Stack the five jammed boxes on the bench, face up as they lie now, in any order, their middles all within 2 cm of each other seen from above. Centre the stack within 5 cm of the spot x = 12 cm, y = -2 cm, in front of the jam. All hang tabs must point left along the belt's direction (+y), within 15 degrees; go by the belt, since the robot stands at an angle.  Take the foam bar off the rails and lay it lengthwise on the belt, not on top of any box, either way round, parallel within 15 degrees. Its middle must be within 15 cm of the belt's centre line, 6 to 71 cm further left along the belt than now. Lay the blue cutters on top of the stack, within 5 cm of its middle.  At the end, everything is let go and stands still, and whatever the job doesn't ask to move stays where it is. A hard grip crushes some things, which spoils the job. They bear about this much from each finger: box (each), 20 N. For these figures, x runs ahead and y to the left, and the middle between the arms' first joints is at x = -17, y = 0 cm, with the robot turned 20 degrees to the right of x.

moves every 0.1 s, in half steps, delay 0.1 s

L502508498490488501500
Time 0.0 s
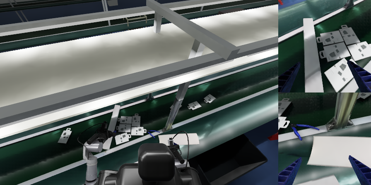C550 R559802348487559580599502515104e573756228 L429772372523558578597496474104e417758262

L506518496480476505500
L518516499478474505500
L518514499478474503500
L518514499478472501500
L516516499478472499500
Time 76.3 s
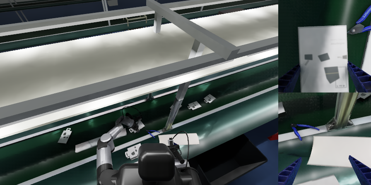C550 R559802348487559580599502515104e573756228 L488814393535591524558500418094e438726322

hold
L499480492500502500500
L497458484500506500500
L496448462500508500500
L498448438500510500500
L499464424500512500500
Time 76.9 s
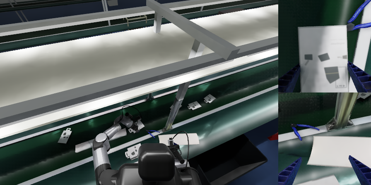C550 R559802348487559580599502515104e573756228 L487805386536591523555500416094e428722321

L499478426500510500500
L497482426500510500500
L497488452500506500500
L497494450500506500500e469504478
L494492436500508500500e462504472
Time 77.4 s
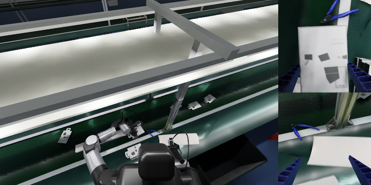C550 R559802348487559580599502515104e573756228 L486800371537591521549500413094e415718315

L495490424500508500500
L499492452
L499494450500506500500
L494492439500508500500
L495494424498510500500
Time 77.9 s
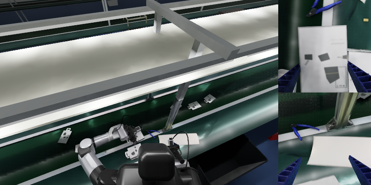C550 R559802348487559580599502515104e573756228 L485798357538591519545501411094e408718310

L497496450
L495496450500504500500
L492496439500506500500
L497496428498508500500
L499498454e483506479
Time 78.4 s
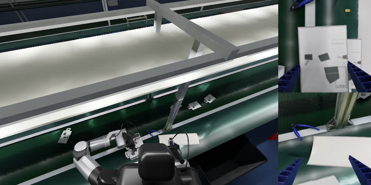C550 R559802348487559580599502515104e573756228 L484797340539591516539500408094e401716304

L498502462500504500500e487510479
L496502464500504498500
L496502462500504500500
L497502478
L499508480500502500500
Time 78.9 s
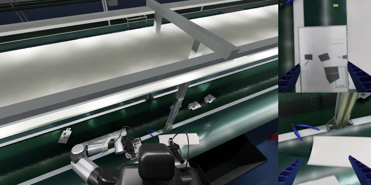C550 R559802348487559580599502515104e573756228 L483797332539591516536500407094e398717300

L497512486
L499512484498502500500
L500510492
L500512496
L500514498
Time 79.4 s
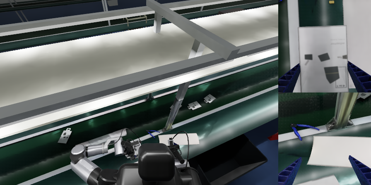C550 R559802348487559580599502515104e573756228 L483799329539591515535500406094e398718299

L500512498
L502510500
L502508500
L500504500500500500514
L500502500500500500510
